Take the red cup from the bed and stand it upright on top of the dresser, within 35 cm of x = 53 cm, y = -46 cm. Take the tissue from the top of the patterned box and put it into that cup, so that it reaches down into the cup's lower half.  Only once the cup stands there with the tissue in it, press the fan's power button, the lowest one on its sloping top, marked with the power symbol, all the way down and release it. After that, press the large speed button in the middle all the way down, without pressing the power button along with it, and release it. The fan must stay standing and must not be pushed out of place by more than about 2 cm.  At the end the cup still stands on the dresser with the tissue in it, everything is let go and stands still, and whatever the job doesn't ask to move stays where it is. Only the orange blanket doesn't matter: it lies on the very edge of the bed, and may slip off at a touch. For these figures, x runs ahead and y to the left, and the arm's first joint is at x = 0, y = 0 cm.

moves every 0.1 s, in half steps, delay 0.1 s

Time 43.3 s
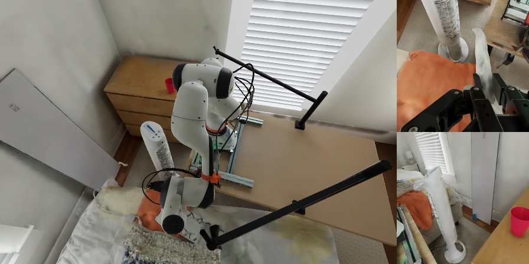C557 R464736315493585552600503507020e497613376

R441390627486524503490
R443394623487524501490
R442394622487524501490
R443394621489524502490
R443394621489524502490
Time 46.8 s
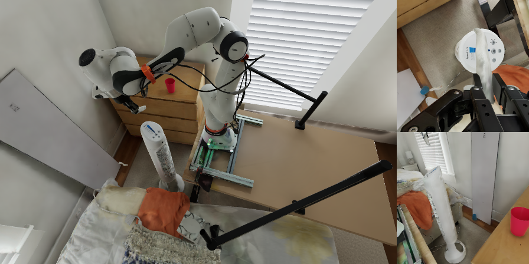C557 R415679396514597519579500439020e520601419

R502486501
R502494501
hold
R502500504
R502500504
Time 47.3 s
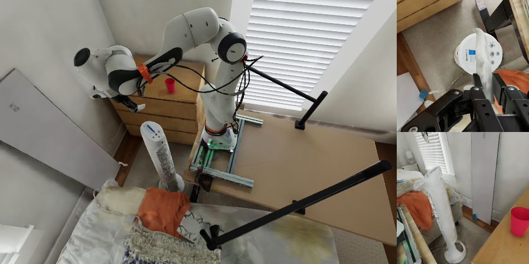C557 R415677395516596521580500440020e518601417

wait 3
R499502504497500501490e505500503
R495508514494500498490e500500500
R489518527489502495490e493500496
R479532541481504492490e484500492
R468546558474506492490e473500487
R456560576467508492490e461500486
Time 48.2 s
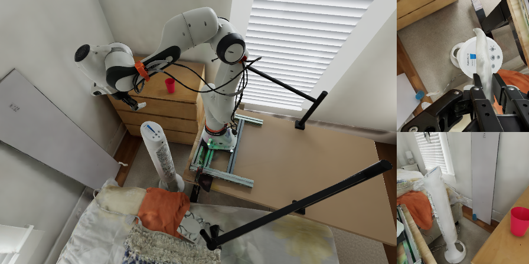C557 R415678400520597516579494439020e517601417

R443568595459510496490e450502488
R439576616456512501490e441504494
R436578638452514506490e434506501
R439578659452518514490e429508512
R446578681454522522490e428512524
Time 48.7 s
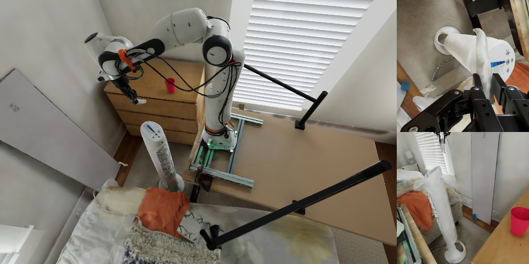C557 R408690422523597490575475438020e510602416

R453578702458524530490e429514537
R469578721464528536490e433518549
R488578736469530542490e440520561
R509576747477532545490e449524569
R532576753486534546490e458526576
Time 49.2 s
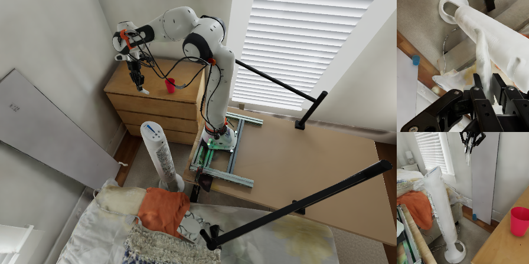C557 R405704462501592461569472434020e499604424

R554574752494536544490e470528584
R575572743503536543490e482528584
R588568724508536539490e493528582
R593560698511534534490e500526575
R590554670513530528490e504524565
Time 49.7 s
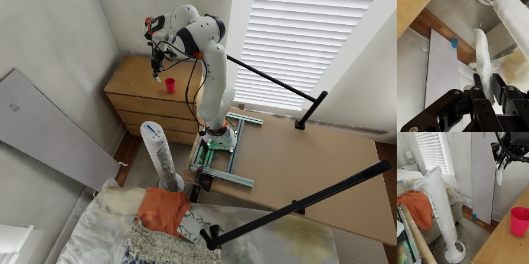C557 R421716508467586461559487420020e496608437

R583546641514526522490e506522555
R566538610513520516490e507518543
R542528574510514509490e504512529
R516518544507510504490e499508516
R498512525506506502490
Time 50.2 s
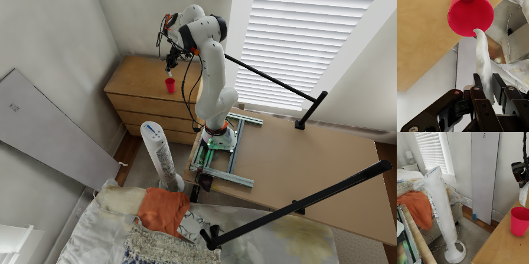C557 R438723529452583471549497413020e498611446

R490508515504506501490
R491508513504504501490
R495508514504506501490
R497510515504506501490
R498510511
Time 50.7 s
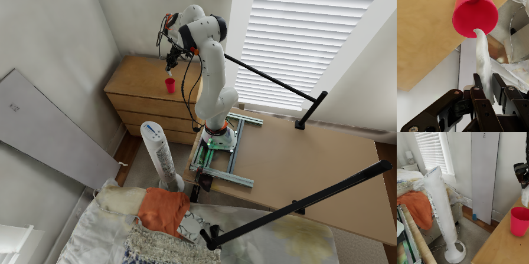C557 R437723531451583472548499412020e498612447

R499508504
R500504500
hold
hold
hold
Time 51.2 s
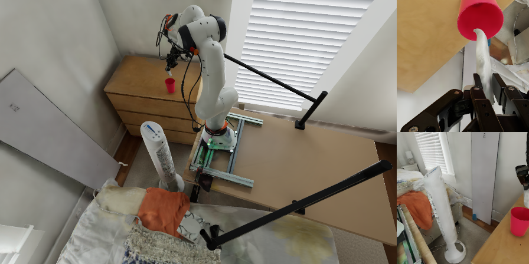C557 R437724532451583474547500412019e497612448

R502500497
R502500497
R502500497
R502500497
R502498497
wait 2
R501496498
R501522498
R499548497
R499570497
R500588500
R498596503
R497594505
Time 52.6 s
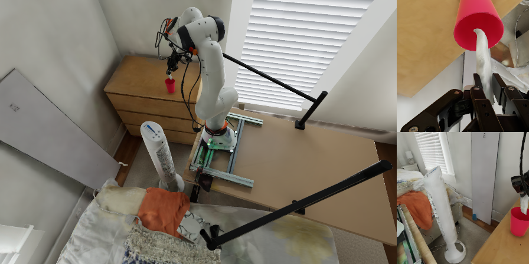C557 R437732531450583475546501411019e496614450

R494570506
R491560506
R490548508
R490544508
R490540508
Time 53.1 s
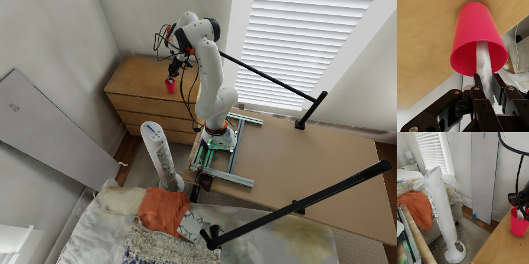C557 R438744531451583474546500411019e492618454

R490538508
R491534510
R491530510
R491528510
R489528512
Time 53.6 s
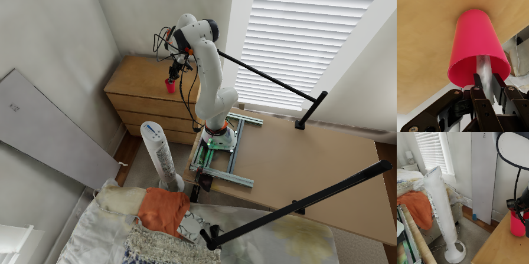C557 R438750530451583474546500411019e491620456

R489526512
R489520512499498502514
R488514514499498502513
R488510514499498502513
R488508514499500502505
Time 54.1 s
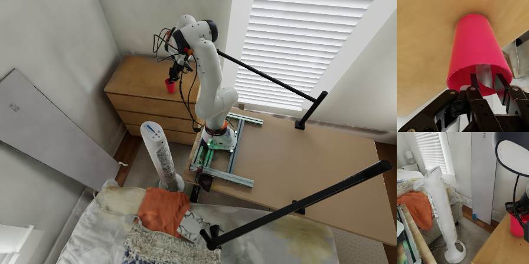C557 R438752530451584474547500411030e490621457

R488508514
R489508512
R493508510
R497504505
hold
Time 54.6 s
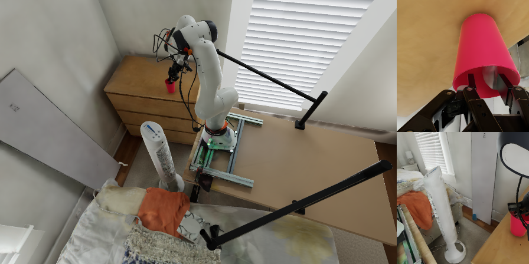C557 R437753532451583474547500412032e489622459

hold
R499496497
R501496496
R501496496
R501496496
R501496496
R501496496
R501496496
R501496496
R501496496
R501496496
R501496496
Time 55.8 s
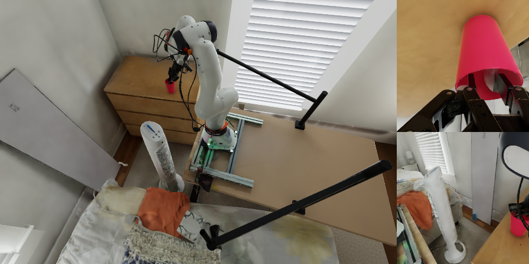C557 R437753532451583474546500411032e489623460

R501496496
R501496496
R502496497
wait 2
R502500497
R502502497
R503454492
R501408488
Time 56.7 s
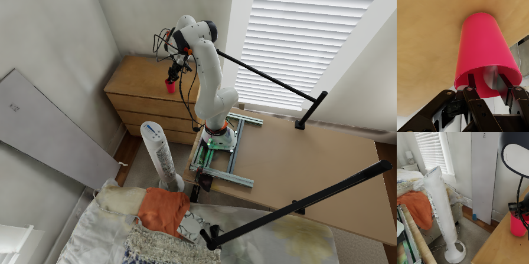C557 R437753532451583474546500411032e490621458

R495382453503502492500
R493376421506504487500
R490388382507506483500
R489402362508508481500
R493414357512510479500
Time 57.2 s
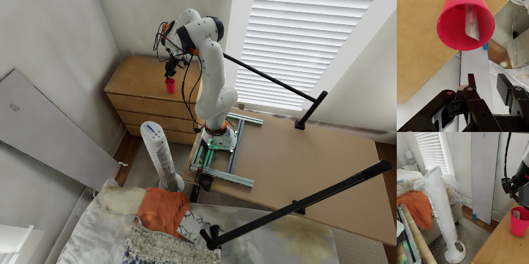C557 R434734522454585474545497411032e497612445

R498418361513510480500
R497418365515510481474
R496416370515510481474
R495414371517512482472
R496412374517512482482
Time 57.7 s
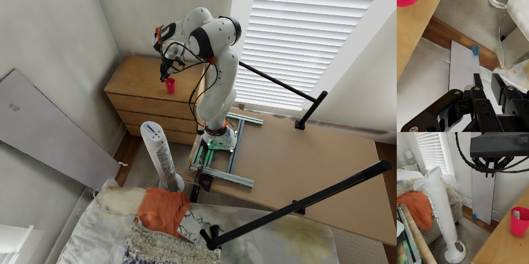C557 R431718495464591478540494409014e511602421

R496424388516512487492
R497436401515510488500
R502458436510506492500
R501472441508506491500
R499480437507506490500
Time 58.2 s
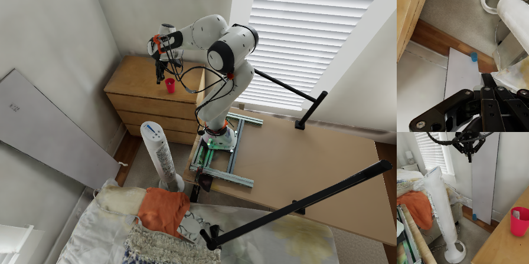C557 R430706475471595486534496406000e526602403

R494488423507504490500
R491488414507504490500
R493488411508504488500
R496488410508504488500
R494488412509504490500
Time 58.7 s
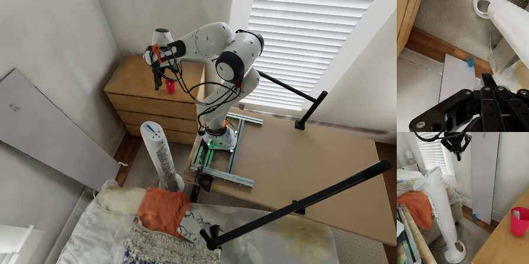C557 R429706459477597488531495405000e531604394

R494488412509506490500
R494488412508506491500
R496488410508506491500
R494488409508504491500
R492488408508504491500
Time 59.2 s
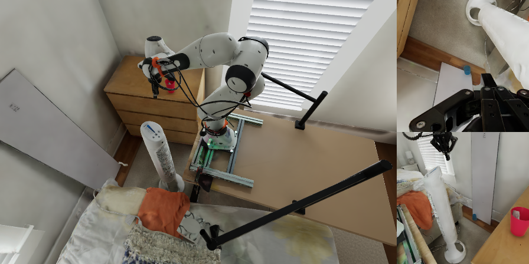C557 R429706442484598492527496404000e537608387

R491488407507504493500
R490486404506504492500
R491488402504504493500
R490490401504504493500
R490494401503504495500
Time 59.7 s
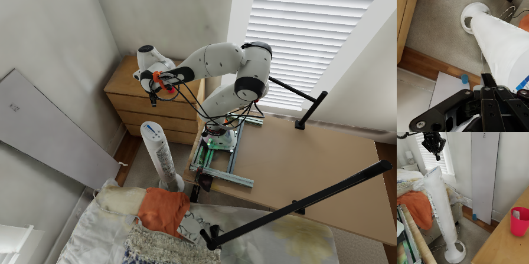C557 R430706425492600496523498403000e542611382

R491498400503506492500
R492502398503504492500
R490504397503504492500
R490504401502504494500
R487500409501502496500
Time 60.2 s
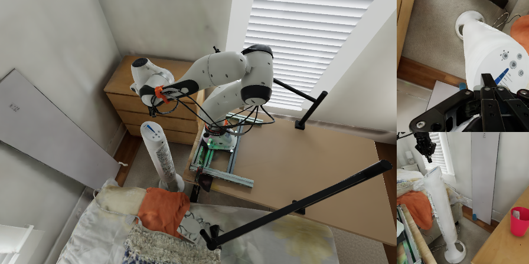C557 R431709409498600500519500402000e545613380

R486498421501502496500
R484492441
R483490447
R481490449497500498500
R483490447
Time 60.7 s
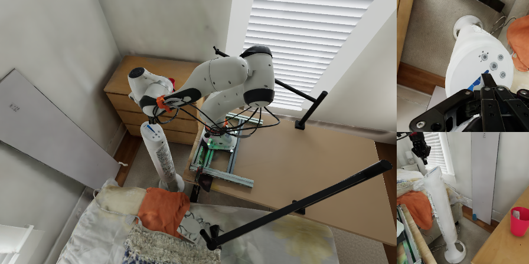C557 R432712400501600502517502401000e546614379

R481492449
R481492449
R482492452495498497500
R482492452
R480490451
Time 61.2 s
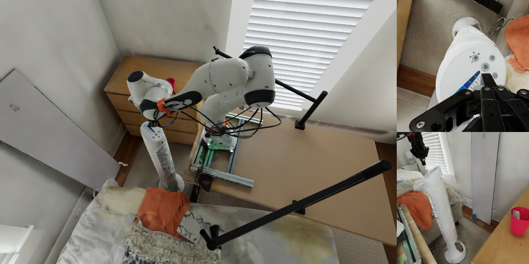C557 R433713396502600503515502401000e546614378

R479490457
R480488462
R480486465
R481486468
R481486468
R481486468
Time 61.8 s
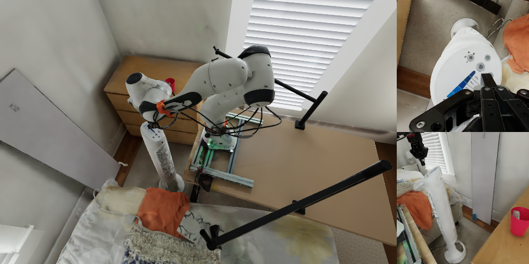C557 R432713394503600502515502401000e545613378

R483488472
R488492482
R494498491
hold
hold
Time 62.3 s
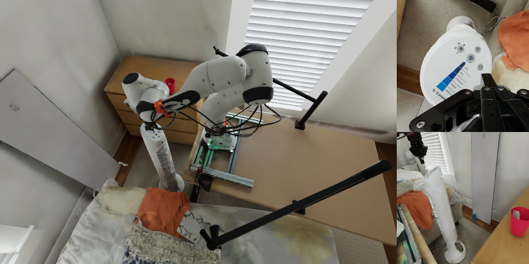C557 R430711390503600500517500401000e543612380

R502500504
R502500504
R502498504
R502498504
R502498504
R502498504
R502498504
R502498504
R502500504
R502500504
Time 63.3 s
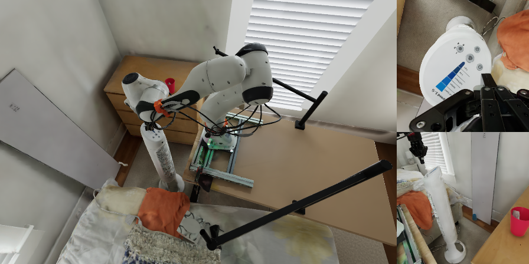C557 R430711390503600500517500401000e543612380

R502502504
R502502504
R502502504
hold
hold
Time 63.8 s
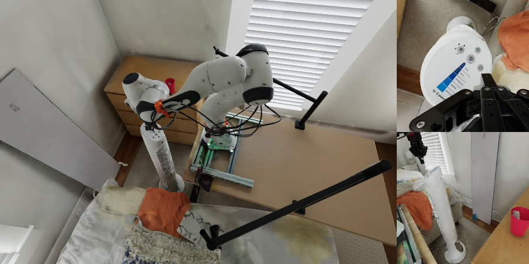C557 R430711390503600500517500401000e543612379

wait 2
R513524499
R527546499
R526546498
R524552497
R518550498503496507500
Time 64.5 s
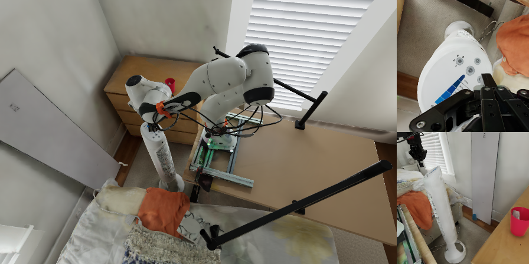C557 R434716390506600499515498401000e544613379

R515548496503496507500
R511542498503496507500
R504536498503496507500
R499532497503496507500
R496530495503496507500
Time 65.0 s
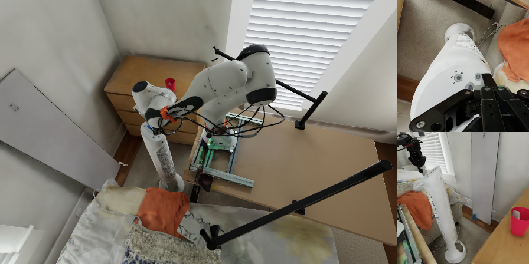C557 R438723391505600500514499401000e546613379

R494528494501494506500
R494528494501494506500
R493528493499494504500
R494528491499494504500
R492524490499494504500e486494500
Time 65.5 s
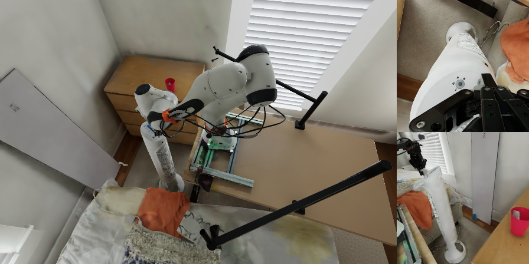C557 R439727391504600501513500401000e546613379

R492518490501494503500e488496499
R491514492501494503500
R489510495501494503500
R488508497499494504500
R488508497499494504500
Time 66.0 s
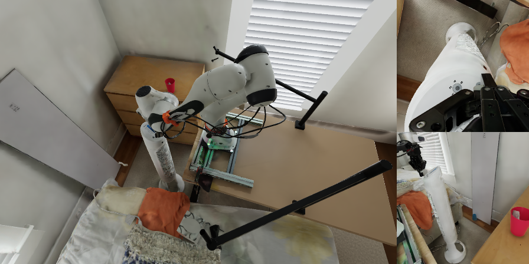C557 R439728390504600501514500401000e545613379

R491508496499494502500
R494508498
R497504498
hold
hold
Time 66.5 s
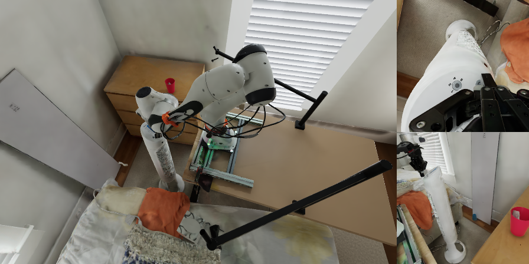C557 R438730390503600501516500401000e544613379

hold
R498496499
R498496499
R498496499
R498496499
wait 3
R502506501
R502512501
R502512501
R502516501
R502522501
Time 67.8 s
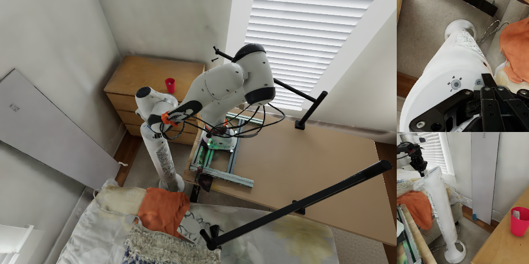C557 R438730390503600500516500401000e543612379

R502520501
R503518502
R503514502
R503512502
R503512502
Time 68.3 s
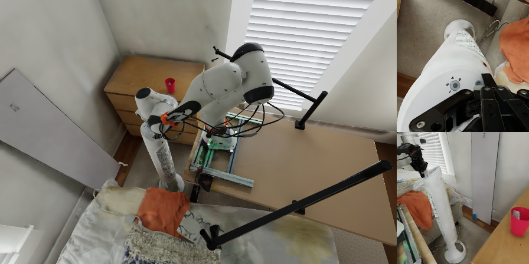C557 R438731390503600500516499401000e542612380

R503512502
R505510503
R505510503
R505510503
R505510503
R505510503
R505510503
R505510503
R505510503
R500480507
R493452510
R488454514
R487462515
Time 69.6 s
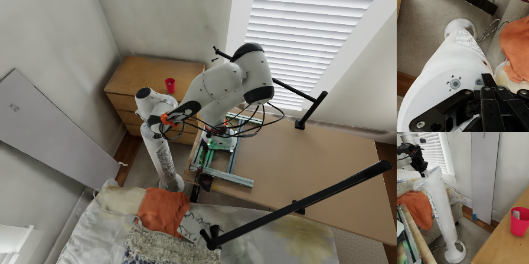C557 R437730390502600500516500401000e542612379

R492476516
R494488515
R495492514
R496492509
R497490505
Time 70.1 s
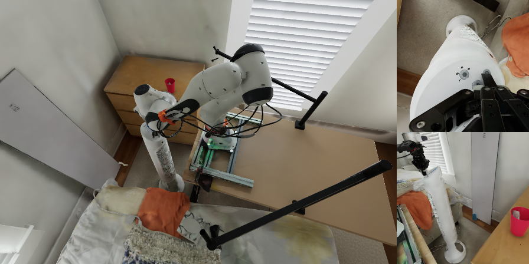C557 R435728392501600500515500401000e541612379

R496488502
R497488501
R499488502
R499488502
R499490502
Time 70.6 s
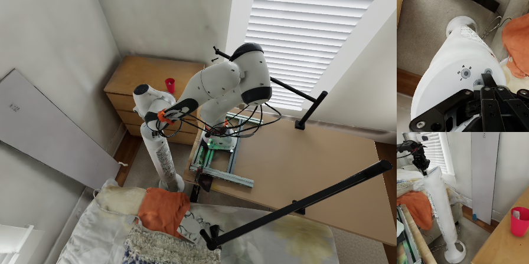C557 R434728392501600500516500401000e540612379

R502492501
R503494499
R504496498
hold
hold
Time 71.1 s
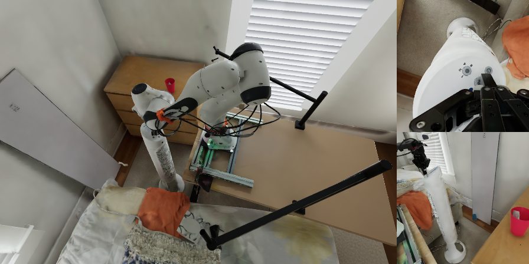C557 R434727393503600500517500401000e540611379

hold
R501506498
R500512500
R500512500
R500518500
R499522502
R496518502
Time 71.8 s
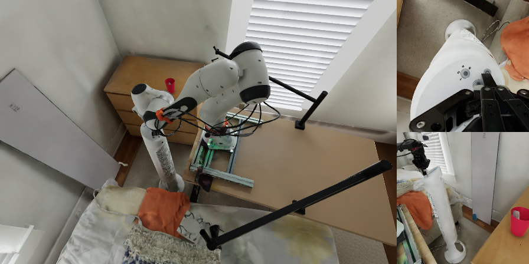C557 R435728392504600499517499401000e539611380

R495516504
R492512504504502505500
R492512504504502508500
R492510504504502508500
R492510504504502508500
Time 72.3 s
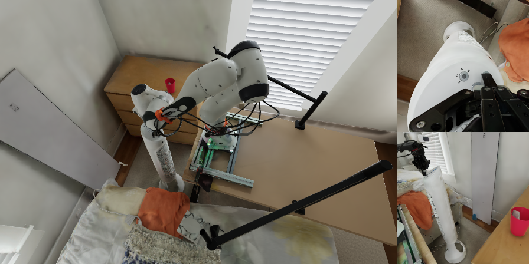C557 R435729392505600499517498401000e538610380

R497510505504502505500
R499508504
R499508504
R499508504
R499508504
R499508504
R499508504
R499508504
R499508504
R499508504
R499508504
R499470502501500503514
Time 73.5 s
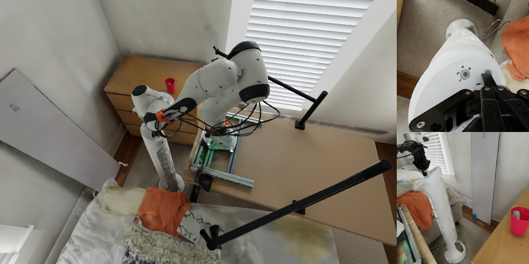C557 R434729392504600500516500401000e538611380

R497434501501500503512
R493412496501500503540
R494400491502500501537
R496400485500500500540
R498404482501500498540
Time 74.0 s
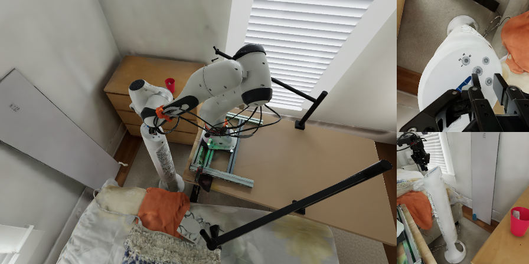C557 R432720392502600501516500401028e542612378

R503430485499500497540
R507454490499500497540
R511474495498500496536
R514484497499500494527
R514484497499498494517
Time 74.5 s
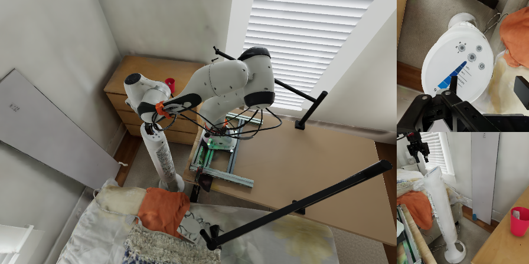C557 R430712390501600501516501401075e545614377

R514484497498498496508
R509486497
R507490497
R504494498
hold
